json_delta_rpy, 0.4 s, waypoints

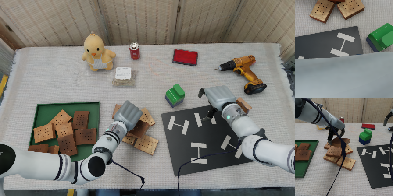R 476 -234 174, -6 52 -85, 100 -1 -7, 91, tips -23 73 143, -26 152 150, -37 81 95, -41 87 70, -53 92 57. L 433 53 131, -8 5 -100, 84 -53 -9, 64, tips -1 84 133, 13 139 149, 23 82 97, 37 84 82, 59 86 88. Camera 197 -27 902, 41 1 -91, -3 -100 -2

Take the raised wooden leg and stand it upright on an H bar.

{"right": {"position": {"x": -10.9, "y": 51.1, "z": 14.5}, "rotation": {"roll": 10.5, "pitch": 5.9, "yaw": -9.6}, "grip": 0.93, "thumb": {"thumb_x": 0.0, "thumb_y": 0.4, "thumb_z": -0.2}, "index": {"index_x": -0.1, "index_y": -0.4, "index_z": 0.0}}, "left": {"position": {"x": 20.7, "y": -59.8, "z": 14.0}, "rotation": {"roll": -4.0, "pitch": 7.9, "yaw": 10.4}, "grip": 0.19, "index": {"index_x": 0.0, "index_y": -0.3, "index_z": 0.0}}}
